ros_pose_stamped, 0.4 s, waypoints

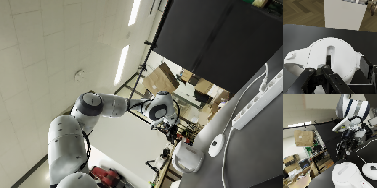R 623 356 201, -9 81 -57, 99 11 -1, 55. Camera -61 -564 337, 69 71 17, 46 -24 -85
pose: {position: {x: 0.6234, y: 0.3559, z: 0.2010}, orientation: {x: -0.593, y: -0.660, z: -0.305, w: 0.346}}
gripper: {position: 0.0553}

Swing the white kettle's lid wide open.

pose: {position: {x: 0.6216, y: 0.3823, z: 0.1952}, orientation: {x: -0.612, y: -0.643, z: -0.316, w: 0.336}}
gripper: {position: 0.0555}
